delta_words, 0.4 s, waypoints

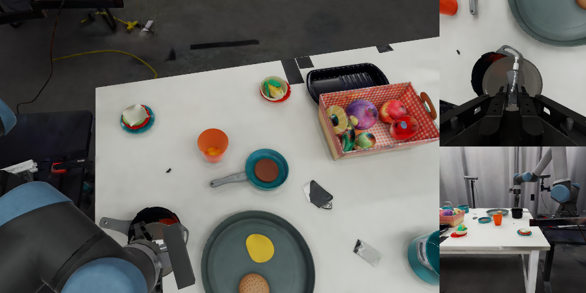R -132 593 66, -5 96 27, 30 27 -91, 12. Camera 708, 0 89 45, 100 0 0

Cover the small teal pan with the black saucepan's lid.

R right 8 up 40 away 2 tipaway 0 close 12
